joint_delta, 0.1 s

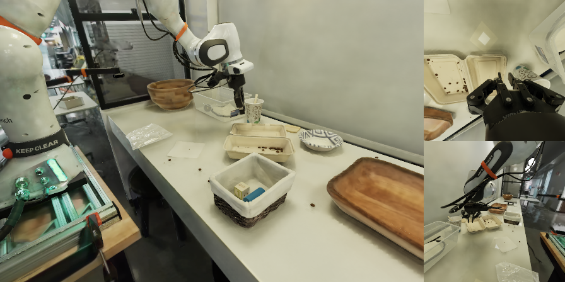R joints 13 39 -23 -104 17 152 35, 693 -119 103, 19 -11 -97, 80 60 9, 26. Camera 19 -688 405, 58 68 -46, 74 -67 -5

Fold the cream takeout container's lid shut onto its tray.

R506512501510504503518501
